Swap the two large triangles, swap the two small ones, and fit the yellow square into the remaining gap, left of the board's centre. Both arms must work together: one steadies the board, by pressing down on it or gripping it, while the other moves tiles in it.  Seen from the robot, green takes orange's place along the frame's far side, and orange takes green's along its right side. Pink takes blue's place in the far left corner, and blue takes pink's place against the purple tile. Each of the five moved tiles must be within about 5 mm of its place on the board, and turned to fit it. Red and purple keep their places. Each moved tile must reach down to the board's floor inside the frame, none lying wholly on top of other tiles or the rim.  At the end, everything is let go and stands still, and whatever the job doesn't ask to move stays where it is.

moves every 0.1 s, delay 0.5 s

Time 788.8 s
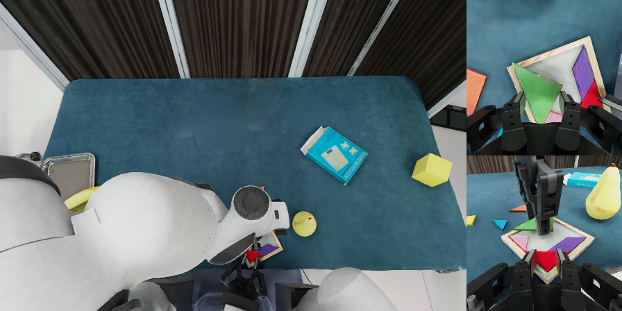C567 R514711258527542587596499471027e517567199 L517710278507600499511498401043e460555246

R500534487489501503500 L501506499
R500534487489501503500 L501506499
R500534487489501503500 L501507499
R500534487489501503500 L501506500
R500534487489501503500 L502506500
R500534487489501503500 L502506500499500499515
R500534487489501503500 L502506500499500499515
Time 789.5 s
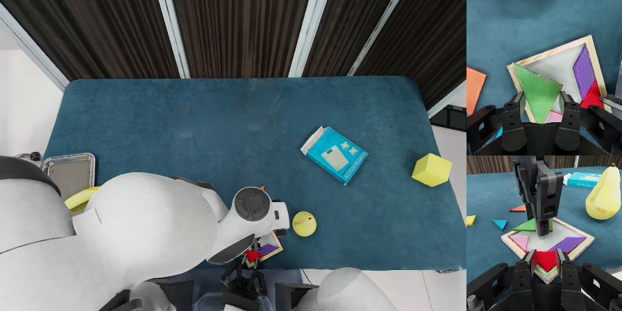C567 R514711258527542587596499471027e517567199 L516711278506600500511499401043e461555246

R500534487489501503500 L502506500499500499515
R500534487489501503500 L502505500499500499511
R500534487489501503500 L503500501
R500534487489501503500 L503495502
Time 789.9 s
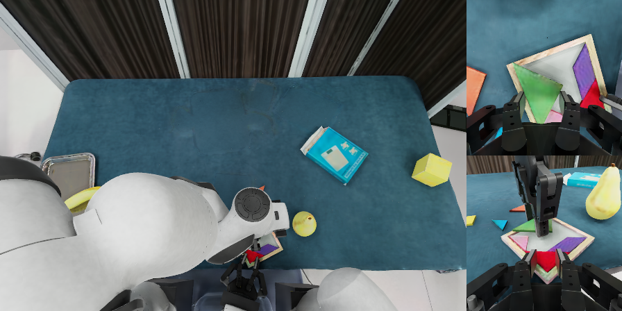C567 R514711258527542587596499471027e517567199 L516711278506600500511499401043e461555246

R500534487489501503500 L503487502
R500534487489501503500 L503481502
R500534487489501503500 L502479503
R500534487489501503500 L500478504
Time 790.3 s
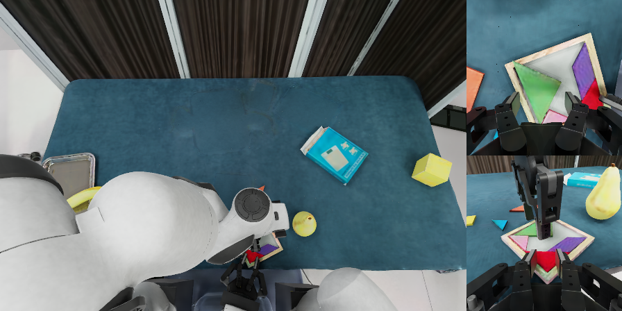C567 R514711258527542587596499471027e517567199 L516712278506600499511498401058e461556246

R500534487489501503500 L499481503501499503512
R500534487489501503500 L498484502501498505512
R500534487489501503500 L498487500502492509512
R500534487489501503500 L500489500503488513500
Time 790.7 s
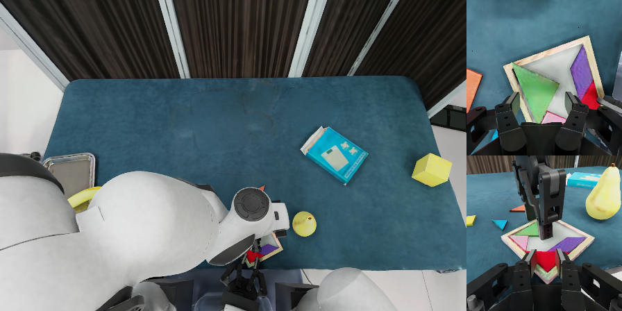C567 R514711258527542587596499471027e517567199 L517711277508600498512497401058e460555246

R500534487489501503500 L501489501503485516500
R500534487489501503500 L503489501503484517500
R500534487489501503500 L504490502502486514500
R500534487489501503500 L503492503502490511500
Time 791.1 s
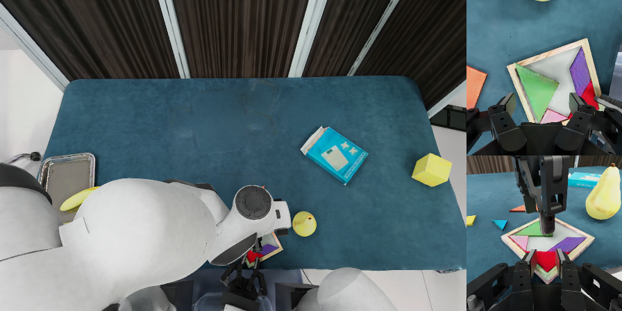C567 R514711258527542587596499471027e517567199 L517708277504600498515498401070e459554244

R500534487489501503500 L502495504504471507500
R500534487489501503500 L501497504507452504500
R500534487489501503500 L501498503509437503500
R500534487489501503500 L501499503511431502500
